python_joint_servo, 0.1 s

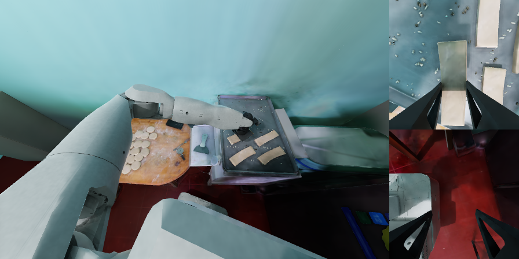R joints 29 -9 -8 47 -2 1 12, 43 -382 -237, 35 0 -94, 0 -100 0, 89. L joints 71 27 -98 -94 111 47 -40, 558 -75 296, 23 -22 -95, -69 -72 0, 45. Torso joints -149. Base. Head 18 58. Camera 141 73 925, 50 18 -85, 33 -94 -1
right.servo_j([0.506, -0.164, -0.132, 0.822, -0.042, 0.025, 0.206])
right.gripper.move(0.089)
left.servo_j([1.244, 0.464, -1.714, -1.640, 1.929, 0.822, -0.706])
left.gripper.move(0.045)
torso.move(-0.149)
base.move(0.000, 0.000, 0.000)
head.move(0.314, 1.017)

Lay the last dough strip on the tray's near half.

left.servo_j([1.241, 0.449, -1.715, -1.607, 1.907, 0.812, -0.693])
left.gripper.move(0.044)
head.move(0.313, 1.019)
